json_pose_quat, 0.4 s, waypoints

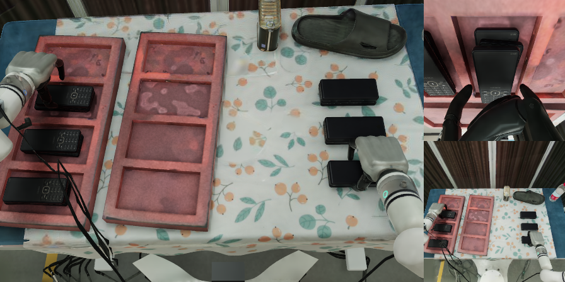R 340 -258 25, 0 53 -85, 100 0 1, 54, tips -36 88 123, -51 132 138, -41 82 79, -53 83 61, -69 81 50. L 519 390 68, -3 -42 -90, 100 -6 0, 67, tips 36 84 124, 57 139 138, 53 77 89, 60 78 64, 75 77 52. Camera 1 -3 890, 43 5 -90, 2 -100 -4
{"right": {"position": [0.340, -0.258, 0.025], "rotation": [0.192, -0.678, -0.682, -0.195], "gripper": 0.054, "thumb": [-0.036, 0.088, 0.123], "index": [-0.051, 0.132, 0.138], "middle": [-0.041, 0.082, 0.079], "ring": [-0.053, 0.083, 0.061], "little": [-0.069, 0.081, 0.050]}, "left": {"position": [0.519, 0.390, 0.068], "rotation": [0.149, 0.710, 0.669, -0.160], "gripper": 0.067, "thumb": [0.036, 0.084, 0.124], "index": [0.057, 0.139, 0.138], "middle": [0.053, 0.077, 0.089], "ring": [0.060, 0.078, 0.064], "little": [0.075, 0.077, 0.052]}}

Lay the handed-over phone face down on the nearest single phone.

{"right": {"rotation": [0.191, -0.679, -0.682, -0.195], "gripper": 0.038, "thumb": [-0.036, 0.088, 0.124]}, "left": {"position": [0.518, 0.392, 0.067], "rotation": [0.148, 0.709, 0.671, -0.161], "gripper": 0.074, "index": [0.057, 0.138, 0.138]}}
